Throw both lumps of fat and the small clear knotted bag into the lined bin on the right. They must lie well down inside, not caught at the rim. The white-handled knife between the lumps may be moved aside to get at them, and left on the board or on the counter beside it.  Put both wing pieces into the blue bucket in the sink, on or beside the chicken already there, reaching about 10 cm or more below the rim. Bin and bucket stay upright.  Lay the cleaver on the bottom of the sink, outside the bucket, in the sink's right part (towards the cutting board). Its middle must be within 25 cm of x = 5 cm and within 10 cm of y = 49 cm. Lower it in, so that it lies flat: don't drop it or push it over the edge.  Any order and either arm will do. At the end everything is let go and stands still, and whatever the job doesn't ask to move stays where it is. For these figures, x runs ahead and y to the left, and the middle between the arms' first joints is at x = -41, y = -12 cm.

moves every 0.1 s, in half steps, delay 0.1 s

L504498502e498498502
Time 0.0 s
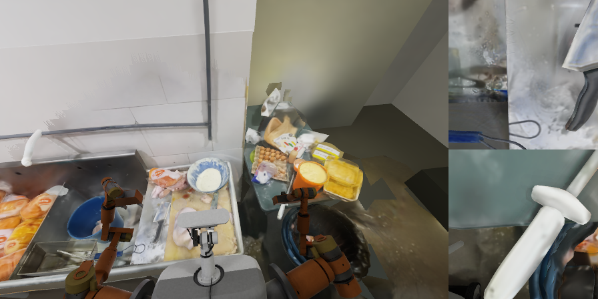C548 R586782381496596527599501511084e604776310 L361747359501600503599499512084e342748322

R498502496 L513498512504504502500e490490503
R498502496 L526496523508510503500e481480506
L541494529508514503500e473470509
L551496528508516505500e466460512
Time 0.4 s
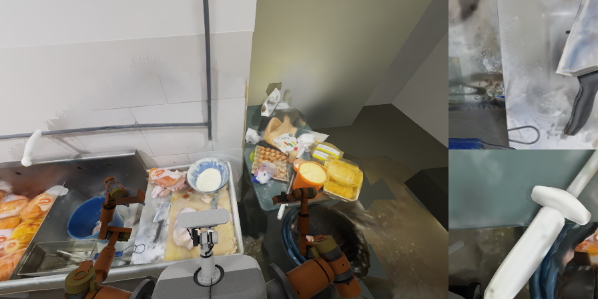C548 R586782381496596527599501511084e604776310 L365746363500600507600500506084e339745323

L560504525508518505500e460454512
L560516517504520502500e457448509
L562530503498520502500e455446507
L560542489494516501500e457444505
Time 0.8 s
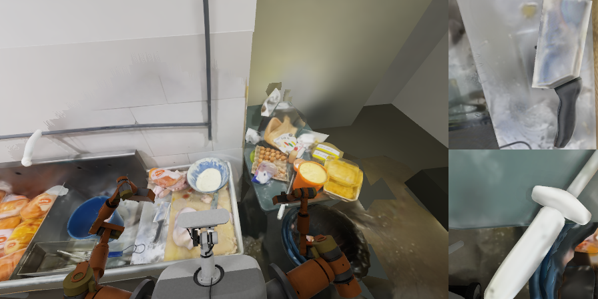C548 R586782381496596527599501511084e604776310 L379748367499599511600502490084e331734326

L551558476488512501500e456444501
L540568464484508498500e458444497
L529570455480502498500e460450494
L516572445478498498500e463452492
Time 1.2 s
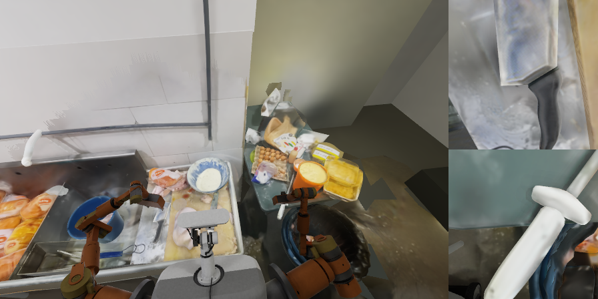C548 R586782381496596527599500511084e604776310 L390760361500600502598500481084e322722326

L508568445478494498500e465458490
L504558448478490498500e473466491
L497546455482490498500e477474489
L496534465488492497500e481482490
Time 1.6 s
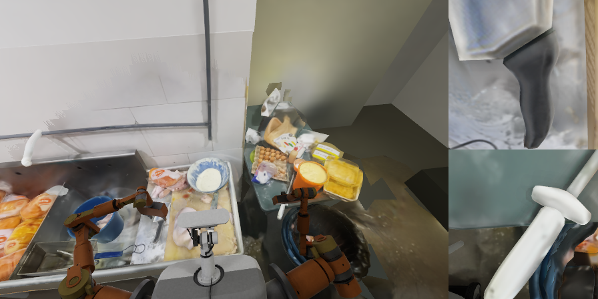C548 R586782381496596527599500511084e604776310 L392773350502599486599496485084e316714325

L498520480492494499500e491490493
L499510494e498498500
L500504498
hold
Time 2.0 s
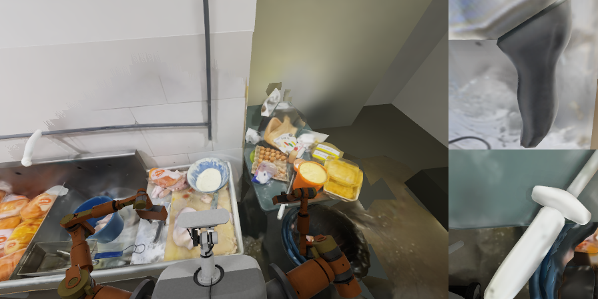C548 R586782381496596527599500511084e604776310 L391776346503598482599495488084e314711324

hold
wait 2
L502510498500500500476
L506516499500500500476
L506514497500500500492
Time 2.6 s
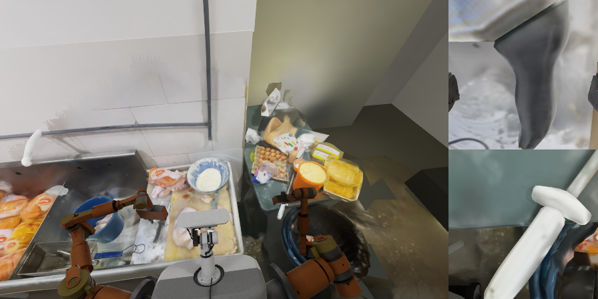C548 R586782381496596527599500511084e604776310 L392777346504598482599494488065e314711324

L502516496
L500518496
L500518496e501520492
L500516496e503522490
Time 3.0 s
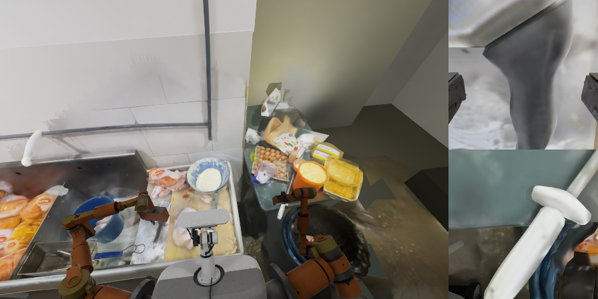C548 R586782381496596527599500511084e604776310 L392780346503598482599494488060e314713324

L500514496
L500512498
L500512498
L500510498
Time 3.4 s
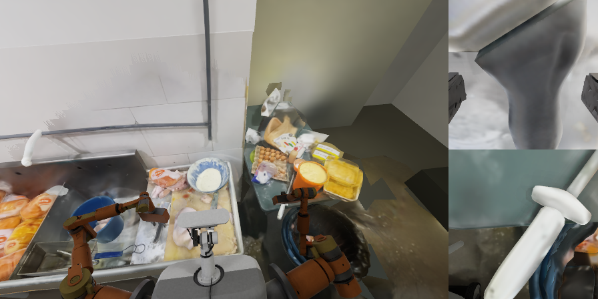C548 R586782381496596527599500511084e604776310 L392783345503598482599494488060e315716322

L500510496
L500510498e503518492
L500508498e503518492
L502508496
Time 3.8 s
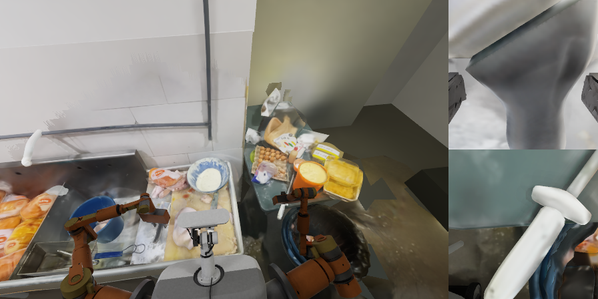C548 R586782381496596527599500511084e604776310 L393785345503598482599494488060e315718322

L500506498
L500506500
L500506500
L500506498
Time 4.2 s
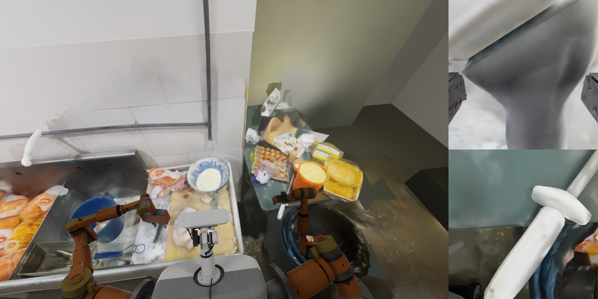C548 R586782381496596527599500511084e604776310 L393786345503598482599494487060e315719321

L500500500
L500500500
L500502498
L500498500
L498498500
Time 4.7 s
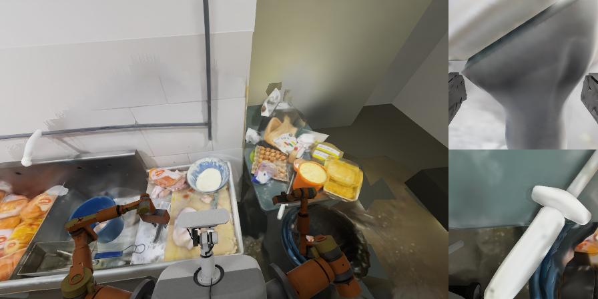C548 R586782381496596527599500511084e604776310 L393786345504598482599494488060e315719321

hold
L500498498500502500460
L500498500500502500460
L500500500500500500460
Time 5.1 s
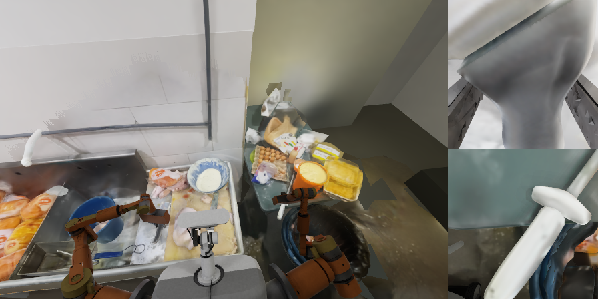C548 R586782381496596527599500511084e604776310 L393786344504598482599494488042e315719321

L500500500500500500460
L500500500500500500460
hold
L500486500
L500472500
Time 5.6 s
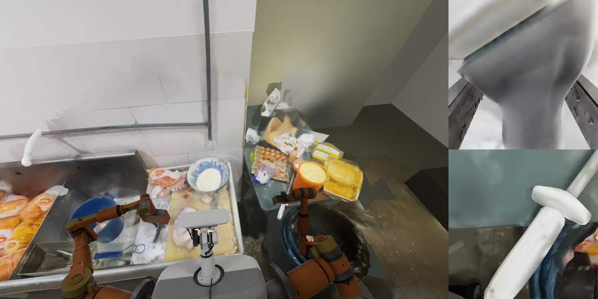C548 R586782381496596527599500511084e604776310 L393785344503598482599494487042e315718321

L484446498502500498490
L470424501504498496490
L444422500507496495490
L424426497509496493490
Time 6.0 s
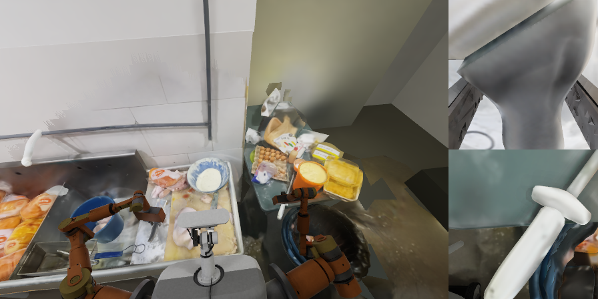C548 R586782381496596527599500511084e604776310 L388773344505598483599493488042e310713318

L414430496511496493490e430468422
L412432498511496493490e435470414
L414434496511496491490
L414434496511496491490
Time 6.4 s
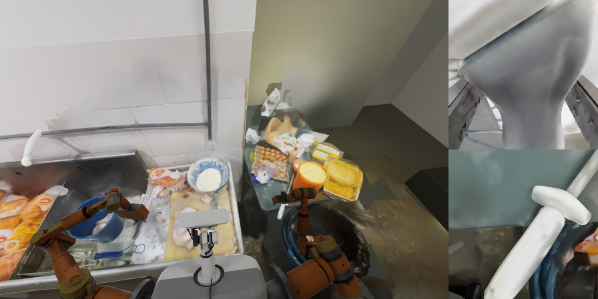C548 R586782381496596527599500511084e604776310 L370758343511599491599488489042e296705302

L412432496511496493490
L414432496511496493490
L420436497509496493490
L424440497509496493490
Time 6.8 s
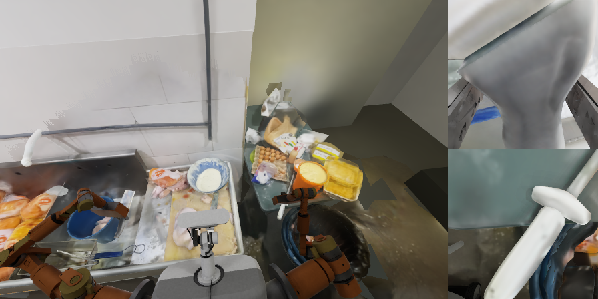C548 R586782381496596527599500511084e604776310 L352744342517599499598483490042e286696284

L446458498507496495490
L468474498504496496490
L486488500
L496498500
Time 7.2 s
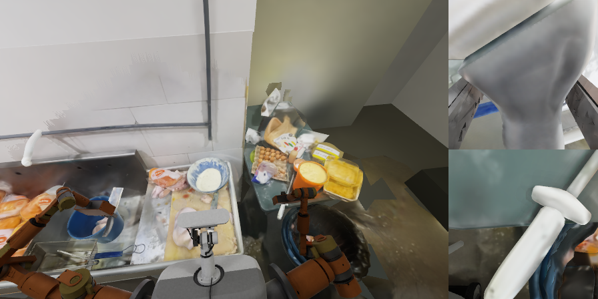C548 R586782381496596527599500511084e604776310 L342736341521598503597480491042e283691273

hold
hold
hold
L499518512500500502490e503506510
L496572536496500504490e507514527
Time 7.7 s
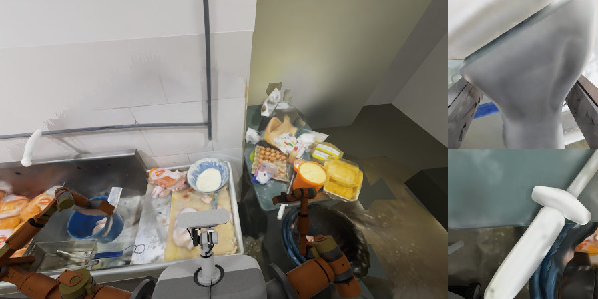C548 R586782381496596527599500511084e604776310 L342736342521598504598480491042e283691274

L490648555491502507490e513528544
L478718552487506513490e520548553
L467774522484514518490e526570551
L457806473483522522490e532586538
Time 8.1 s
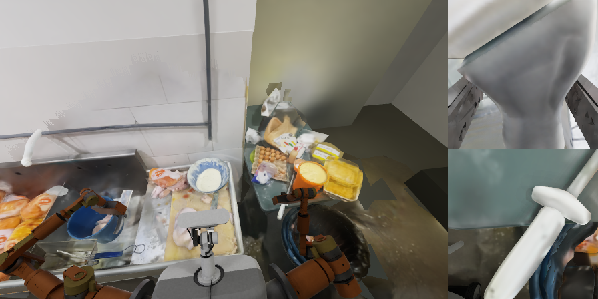C548 R586782381496596527599500511084e604776310 L338772354514599498598486489042e286699282

L456802425483528522490e532592520
L460766389484532518490e532588502
L471702386487532513490e525572491
L483618416491520509490e515544490
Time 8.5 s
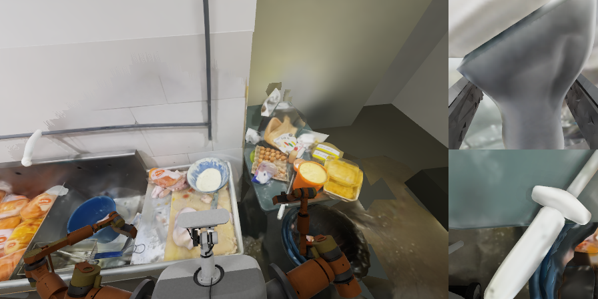C548 R586782381496596527599500511084e604776310 L329831337497599485595498468042e292716286

L494542465498506504490e505516494
L499508494
hold
hold
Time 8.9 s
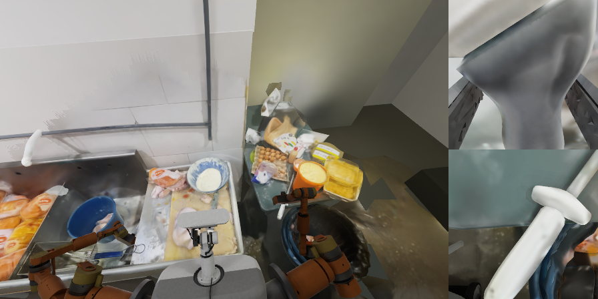C548 R586782381496596527599500511084e604776310 L328842330494598483593500463042e294721285

hold
hold
L500506500
L500514500
L500516500
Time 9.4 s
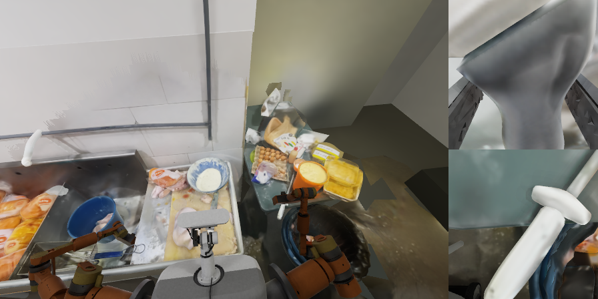C548 R586782381496596527599500511084e604776310 L327842330494598484593500463042e294721285

L500514500
L500512500
L500512500
L500510500
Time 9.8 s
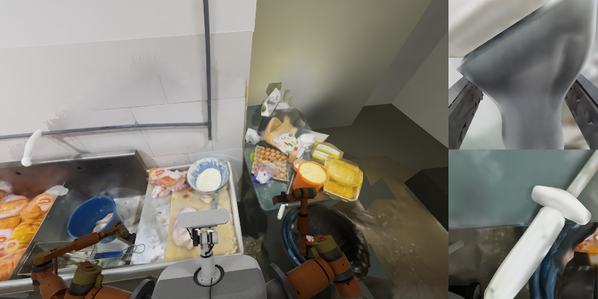C548 R586782381496596527599500511084e604776310 L328845331494599484593500463042e295723286

L500510500
L500508498
L500508498
L500508500
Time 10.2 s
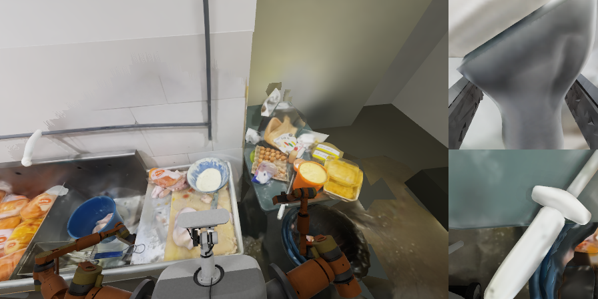C548 R586782381496596527599500511084e604776310 L328847331494599484593500463042e296724286

L500506500
L500504500
L500500500
L500500500
